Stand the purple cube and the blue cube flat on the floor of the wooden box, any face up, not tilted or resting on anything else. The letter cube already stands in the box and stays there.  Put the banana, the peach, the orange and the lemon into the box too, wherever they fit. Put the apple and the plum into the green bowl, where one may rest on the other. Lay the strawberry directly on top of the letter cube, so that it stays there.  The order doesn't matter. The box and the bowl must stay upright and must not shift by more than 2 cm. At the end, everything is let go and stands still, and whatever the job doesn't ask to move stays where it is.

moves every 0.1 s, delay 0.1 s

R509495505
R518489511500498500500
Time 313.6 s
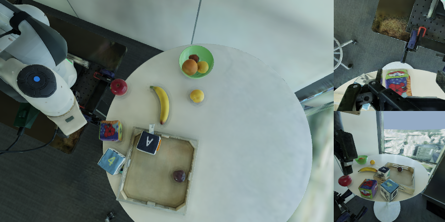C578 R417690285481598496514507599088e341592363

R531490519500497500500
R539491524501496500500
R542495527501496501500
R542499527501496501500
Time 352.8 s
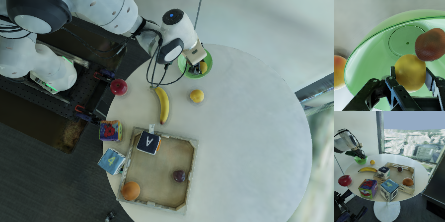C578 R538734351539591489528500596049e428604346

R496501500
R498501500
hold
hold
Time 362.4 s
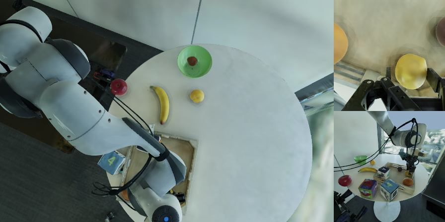C578 R497734213500600500598500517063e425624299

R504457517501500500500
R507464529502500500493
R508472538502500500493
R508480543502501500495
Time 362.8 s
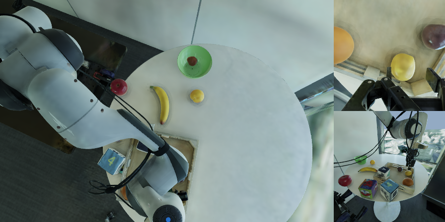C578 R499722218500600501598500517058e423618302

R507486546
R507489547502501501500
R506491546
R507492546502501500500
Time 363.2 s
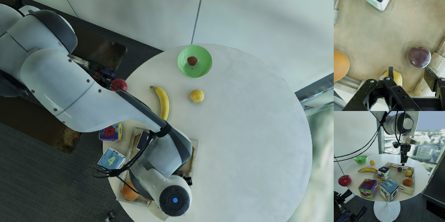C578 R502718232499600504599500517056e422611309

R507493545
R508494544502501499500
R509494544502502499500
R510495544502502499500
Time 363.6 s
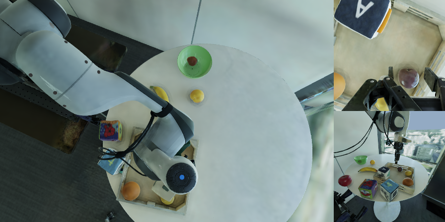C578 R504716247498600506599501517056e421606315

R511496543502502499500
R511496543502502499500
R512496543502502498500
R512496543503502498500
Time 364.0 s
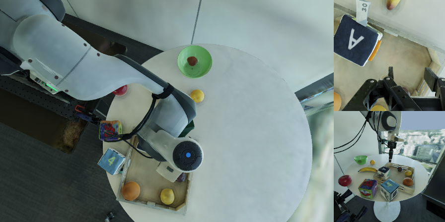C578 R507715261496600509599502516056e419603320

R513496543503502498500
R514496544503503497500
R515496544504503497500
R516496544504503497500
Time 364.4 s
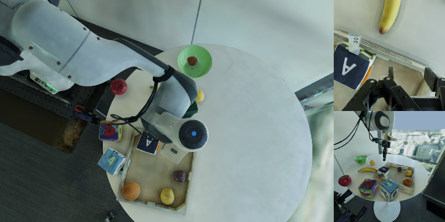C578 R510714275495599511599503515056e418600324

R516495544504503497500
R516495543504503497500
R517495544504503497500
R517495544504503497500
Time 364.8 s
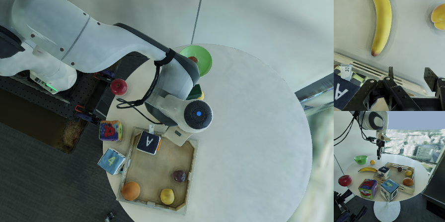C578 R513713289495599515599503515056e418599328

R517495544504503497500
R517495544504504497500
R518495544504504497500
R518495543504504497500
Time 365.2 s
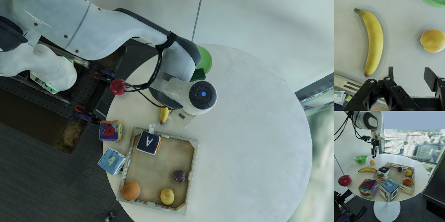C578 R516713304495598517599503514056e417597331

R518496543504503497500
R519496544504503497500
R519496543504503497500
R520497544504504497500
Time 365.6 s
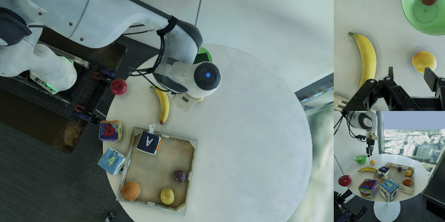C578 R518712318494598520599503513056e417597335

R520498544504504497500
R520498544504504497500
R521500544504504496500
R522502544504504496500
